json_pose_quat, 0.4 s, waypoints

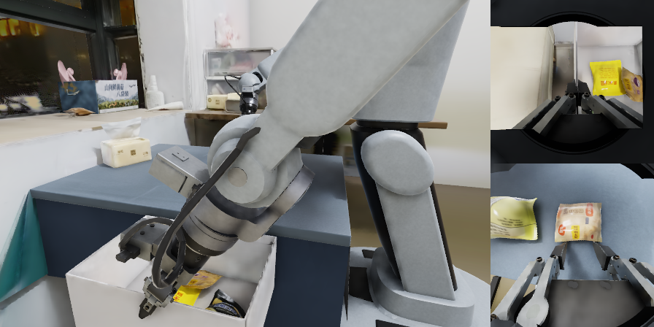R 436 -210 12, -10 54 -83, 98 20 0, 50. L 365 524 -46, 56 1 -83, 1 -100 0, 3. Camera 132 790 272, 28 -92 -28, -96 -29 0
{"right": {"position": [0.436, -0.210, 0.012], "rotation": [0.221, -0.607, -0.741, -0.184], "gripper": 0.050}, "left": {"position": [0.365, 0.524, -0.046], "rotation": [0.003, -0.956, -0.005, -0.295], "gripper": 0.003}}

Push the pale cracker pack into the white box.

{"right": {"position": [0.422, -0.144, 0.013], "rotation": [0.232, -0.603, -0.738, -0.196], "gripper": 0.049}, "left": {"gripper": 0.000}}
